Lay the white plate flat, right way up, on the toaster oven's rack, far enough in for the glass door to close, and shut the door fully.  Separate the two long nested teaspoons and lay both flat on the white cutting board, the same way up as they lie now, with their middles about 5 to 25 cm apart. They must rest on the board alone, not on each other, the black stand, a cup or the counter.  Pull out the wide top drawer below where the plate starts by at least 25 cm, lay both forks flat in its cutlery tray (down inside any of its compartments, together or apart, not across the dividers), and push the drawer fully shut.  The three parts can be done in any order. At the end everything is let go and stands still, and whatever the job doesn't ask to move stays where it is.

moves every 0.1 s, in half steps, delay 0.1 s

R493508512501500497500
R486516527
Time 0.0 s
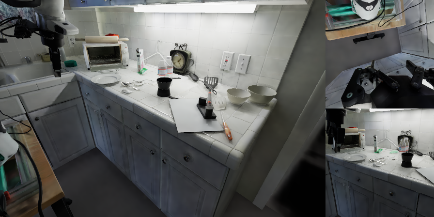C530 R388554414476597506447482583089e314462335

R469538560503498492500
R455556589505496488500
R438574618508496485500
R428586634507496483500
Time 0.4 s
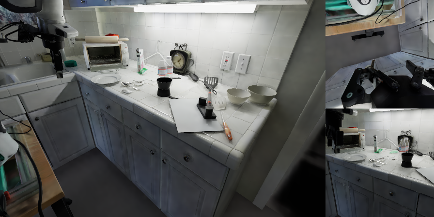C530 R384560425481598508443482580089e317461337

R425594642509498482500
R424596644506498481500
R424598644507498483500
R425598646507496483500
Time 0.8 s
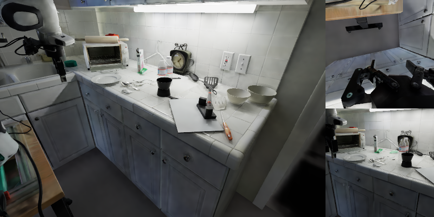C530 R374571443491599512439485578089e322458343

R425598651508496485500
R424600653508496485500
R425598660506496486500
R428598661506496486500
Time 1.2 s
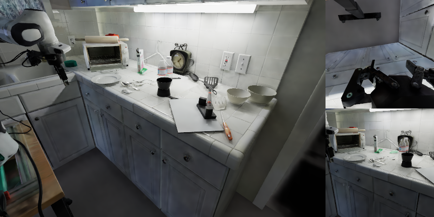C530 R361586465503599517434489574089e332454363

R449574623505498493500
R457568612505500497500
R473550589506502499500
R467554605506500495500
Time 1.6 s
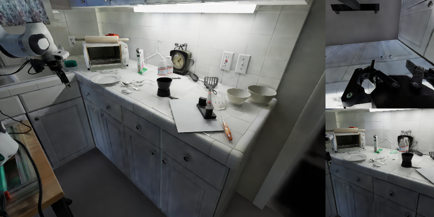C530 R354596479508598519431492572089e341456381

R472544587506502495500
R464560612507500492500
R458576632507498488500
R456592655509496482500
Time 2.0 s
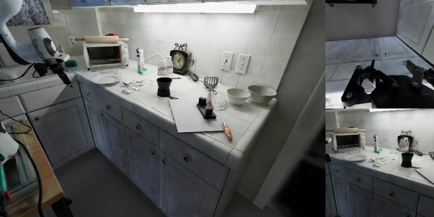C530 R349602491512597523429492570089e350461395

R461606669508496480500
R475608671508498480486
R488606671508498480486
R503592655506500481482
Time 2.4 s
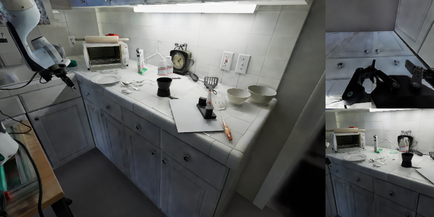C530 R342617514519594528426496567075e351476416

R511580640507500483492
R515562615506500486489
R516546597507500488500
R517530570505500488500
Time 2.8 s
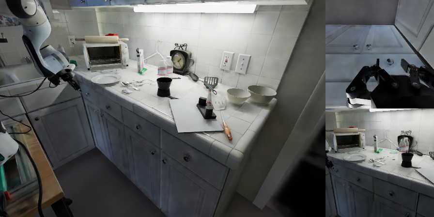C530 R342626529524593529425498566064e350488428

R514516551505500491500
R511506532503500492500
R510500520503500492500
R509496513501500493500
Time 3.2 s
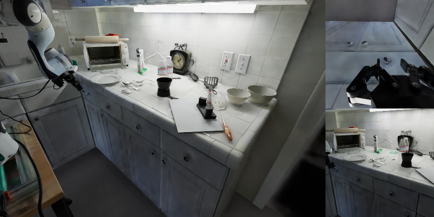C530 R342630535525592531425498566063e350494432

R509496509501502493500
R508496507501502493500
R508498507502502495500
R507498505
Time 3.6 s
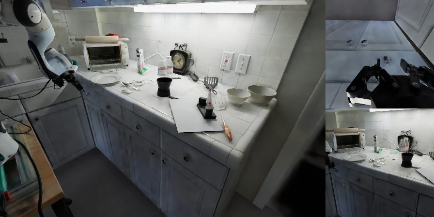C530 R343630536526591531425499566063e349494433

R504500504
R504500503
hold
hold
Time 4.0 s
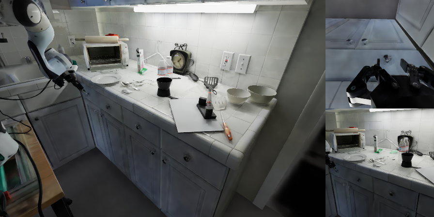C530 R344630537528591532425500566063e349495433

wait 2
R508516507
R516534514
R524550522500502500500
R524560526
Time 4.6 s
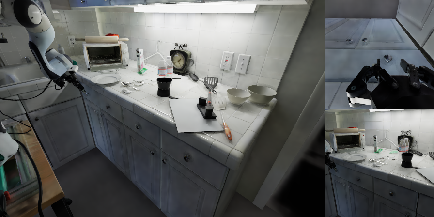C530 R346632538529591531426501567063e349497434

R515554526
R507542523
R500524518502500504460
R496510515502498504460
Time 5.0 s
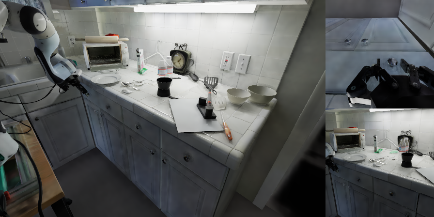C530 R349639539530591530427502568061e349502437

R496502511502498504460
R495498507501498502460
R497498504501498502462
R502500499501500502468
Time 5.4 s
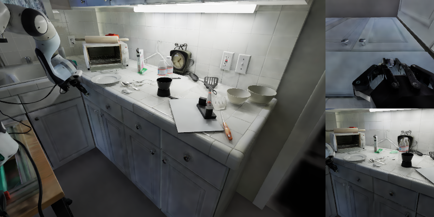C530 R348640541529590531427501568032e349504437

R488500484501500502468
R473500469501500502468
R440500433
R407500397
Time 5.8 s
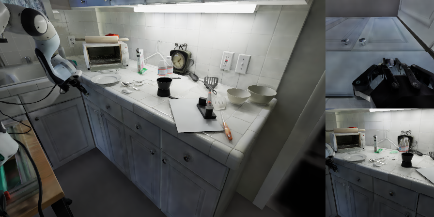C530 R348640541530590532427501568032e348503437

R372500358
R347500330495498507490
R332500313495498507490
R326500309494498510490
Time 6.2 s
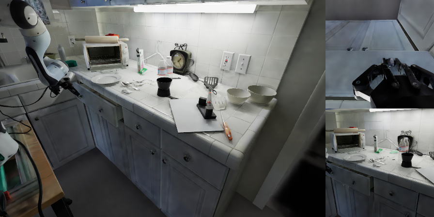C530 R336640528533589533427501568032e340497435

R330498314494498510490
R336498320495498509490
R354498340495498509490
R369498357495498509490
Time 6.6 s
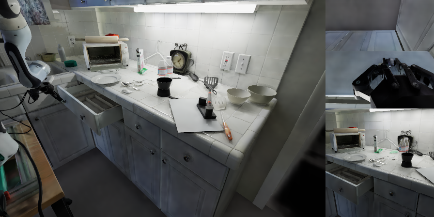C530 R314640503532589532427502568032e329488428

R392498381495498509490
R409498402497498508490
R433498428497498508490
R449498447497498508490
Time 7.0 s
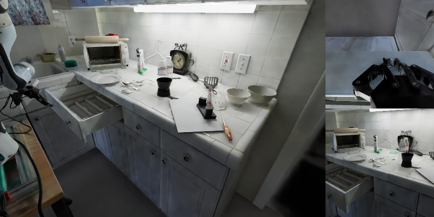C530 R303640491532589532427502568032e323485425

R463498460497498508490
R469498469497498508490
R472498471497498508490
R473498473497498508490
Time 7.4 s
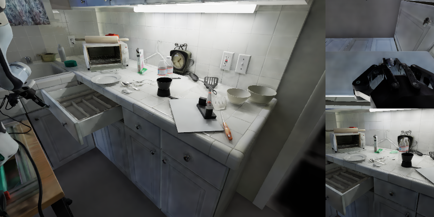C530 R301640489532589532427502568032e322484424

R473498473497498508490
R473498473497498508490
R473498473497498508490
R473498473497498508490
R473498473497498508490
R473498473497498508490
R473498473497498508526
R473498473497498508526
R473498473497498508526
R480496474498498505517
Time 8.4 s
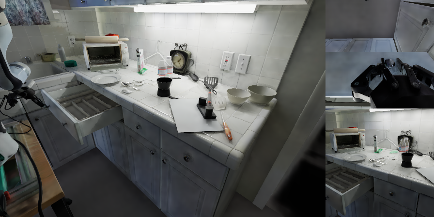C530 R299640488531590532427501568045e322484424

R485472474497500504507
R487446473499504503500
R485394474499508503500
R485350470498514501500
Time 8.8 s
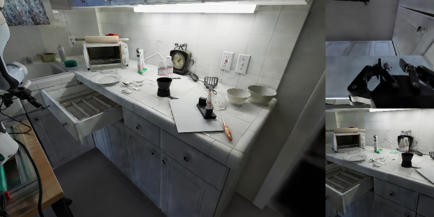C530 R295638485528591531427499568057e322481421

R509314478497516499500
R534294483497514495500
R591316495497516495495
R639344505496516496495
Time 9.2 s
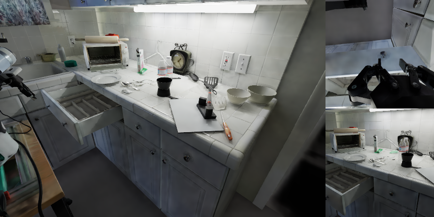C530 R293611484529591529434497575056e327468406

R678388513494516496493
R696418517493516499500
R698438523493516499491
R689444525495514503500
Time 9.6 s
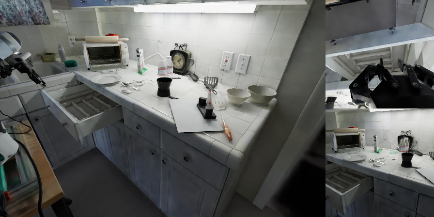C530 R320596489534591525442499582047e334459393

R680446530496512504492
R674446532496512504500
R675446534496512504493
R676444540496512504500
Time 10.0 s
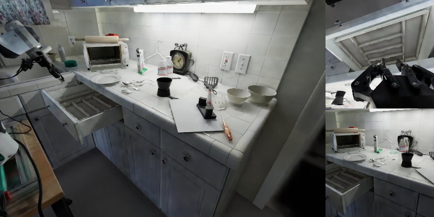C530 R348589493535591521450499587039e340458388

R677450547496512504492
R679456550497512504500
R682468553496512504500
R683482555496512504500
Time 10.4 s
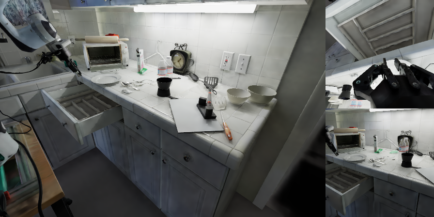C530 R372582497536591519457498590030e344458388

R685498558494512505500
R687508562494512505500
R688516565494512505500
R691520566494512505500
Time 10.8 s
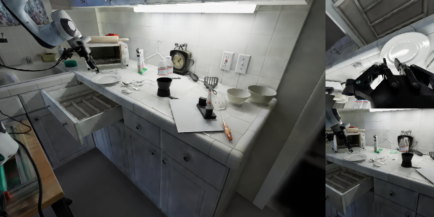C530 R399579503537592516465498594030e351461394

R693522565494514505500
R693524565493514504500
R694522567493512504500
R694522567494512505500
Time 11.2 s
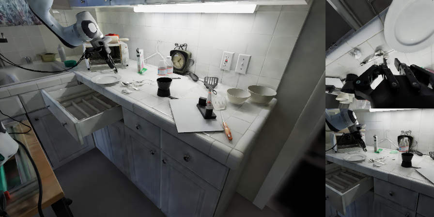C530 R430580510538592512474498597030e362470405

R694524567494512505500
R694524567494512505500
R672542564494510505500
R652558563496508506500
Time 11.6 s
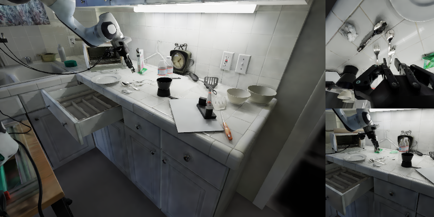C530 R458581516538592507483499599030e373483415

R606580552496504506500
R570594543496500506500
R536584532496496504500
R518566522497496504500
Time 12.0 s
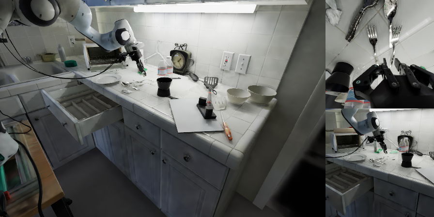C530 R471592520537593505487499599030e380497422

R509536518497496504500
R506514513
R505504511
R504502507
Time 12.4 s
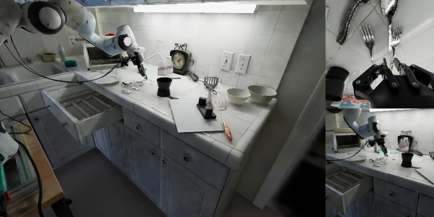C530 R471596522537593505487500599030e382502424

R503506505498496505500
R502508504498496505500
R501508502497496504500
R503508501
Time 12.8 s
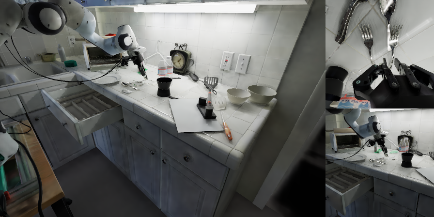C530 R471596523536593506486499599030e382503424

R502504499
hold
hold
hold
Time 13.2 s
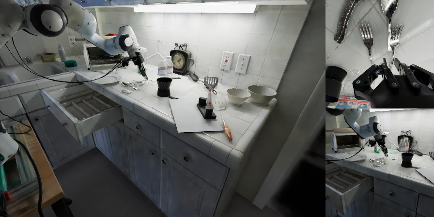C530 R472597523536593505485500599030e382505425

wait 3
R495506507
R489514519
R491520518
R495526516
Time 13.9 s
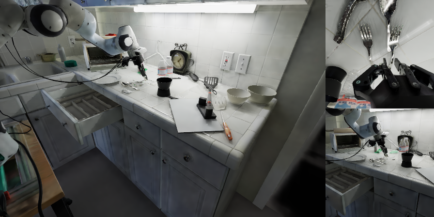C530 R471597523535593505484501599030e382505425

R501522511
R505514506
R507506505502502499469
R504502504502502499469
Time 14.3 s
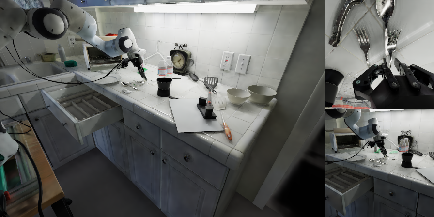C530 R470600525535593505484501599028e382507426

R504500504502502499473
R504502503502502499484
R501502502502502499493
R500502500502502499494
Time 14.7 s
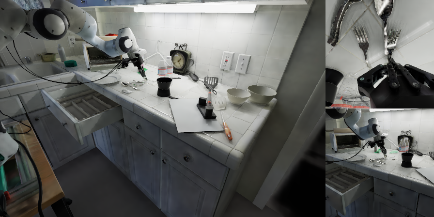C530 R470600525536593505484501599006e382508426

R500482500502502499494
R500462500
R500444500
R498430496
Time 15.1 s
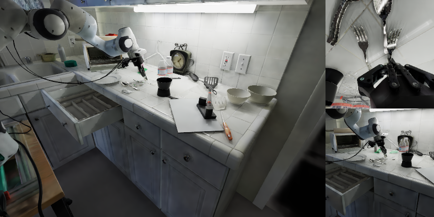C530 R471599526536593506484500599006e382508426

R495436494
R493446490
R490466489
R488480490
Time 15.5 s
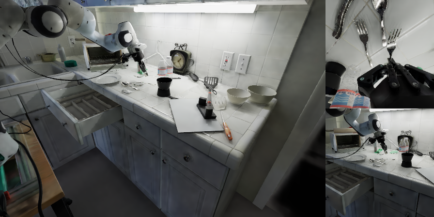C530 R472591526537593506485499599006e382506426

R488490490
R488492490
R488492490
R488492490
R489490492
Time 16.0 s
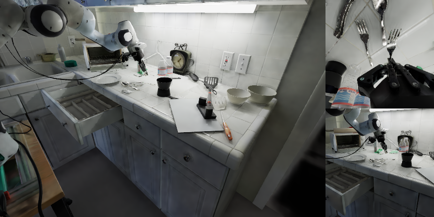C530 R472590526537593506486499599006e382505425

R489492492
R492494493
R495498494
R497500495
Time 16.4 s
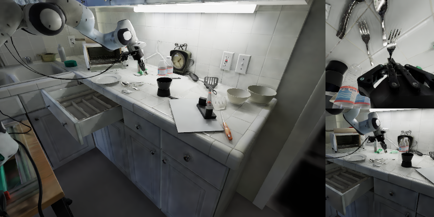C530 R471589526536593505485500599006e381504425

hold
hold
hold
R502502504
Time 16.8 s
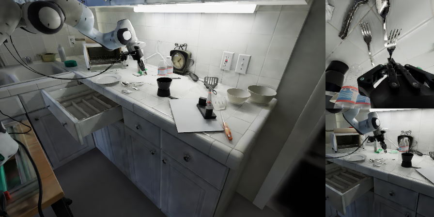C530 R470589525536593505485501599006e381502425

R503500505
R503500505
R503500505
R503500505
R503500505
R504500504
R504500504
R504500503
R504500503
R504500503
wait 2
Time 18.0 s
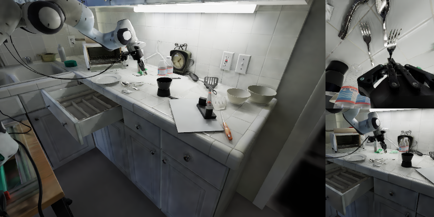C530 R470589525536593505485500599006e381502425

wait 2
R482500495500504500494
R461500488500508500494
R414494471500518500494
R371488452498528501494
R331478429497536499494
R309470411496540497494
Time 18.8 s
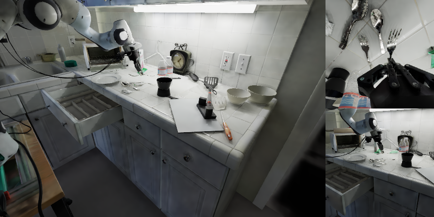C530 R460590525534594505491498600006e376497424

R301468395496542496494
R300468384496542497494
R304470378496542497494
R309472375496544497494
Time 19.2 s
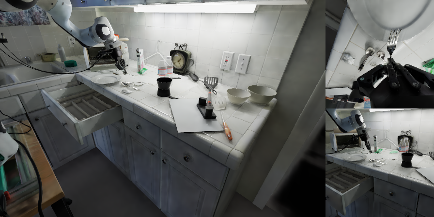C530 R428587518534594497511499599006e361480418

R312474376496544496494
R314476380497544495494
R317490383496546493494
R322504387496546493494
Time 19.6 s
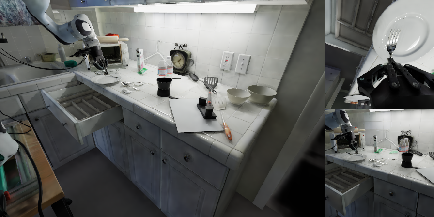C530 R402585508532594491528500596006e351471411

R329532393496546493494
R337556400499546494494
R351584406499546494494
R359604413497546495494
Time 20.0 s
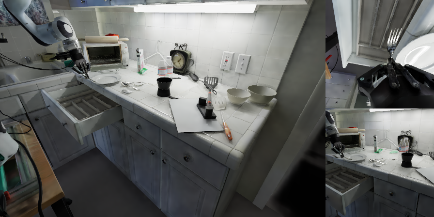C530 R372592495530594482549501587006e343466406

R378628429500544496494
R394648443501542497494
R429666459503532496494
R457676472501522497494
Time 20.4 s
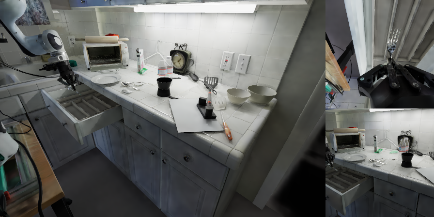C530 R355608487527594477562501579006e339469411

R482664482500514496494
R497650490500510496494
R504618500502508495494e468574567
R509594509502506495494e464566553
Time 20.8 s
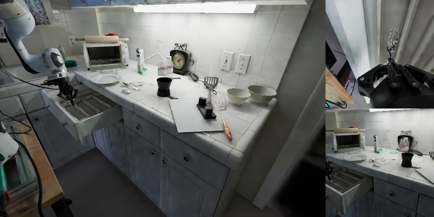C530 R350632483525594475566503575006e337479422

R509566509501506493494
R504548509502504495494
R506528508
R507512505
